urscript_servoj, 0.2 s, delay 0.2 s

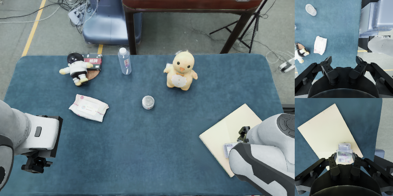R joints 11 -5 -40 -160 -23 155 36, 335 -431 94, -4 -11 -99, -100 -2 4, 55. L joints 0 -40 -1 -154 0 112 46, 326 249 303, -3 2 -100, -100 2 3, 85. Camera 245 -33 851, 39 -1 -92, -2 -100 0
servoj([0.1879, -0.0821, -0.6933, -2.7865, -0.3986, 2.7120, 0.6230]) # right
rq_move(90) # right
servoj([0.0037, -0.6977, -0.0178, -2.6854, 0.0063, 1.9620, 0.7974]) # left
rq_move(0) # left

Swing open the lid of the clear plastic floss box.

servoj([0.0596, -0.1711, -0.3760, -2.8465, -1.0683, 2.5647, 1.4245]) # right
rq_move(211) # right
